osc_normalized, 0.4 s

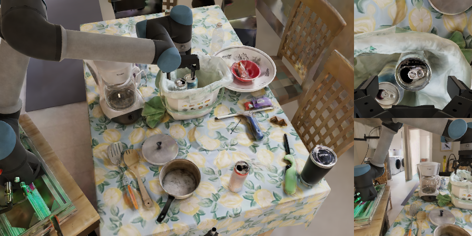R 683 -111 250, 0 0 -100, -84 54 0, 85. Camera 69 -816 1141, 41 48 -78, 77 -64 0

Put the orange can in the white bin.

[0.031, -0.881, -0.069, -0.002, -0.004, 0.000, -1.00]
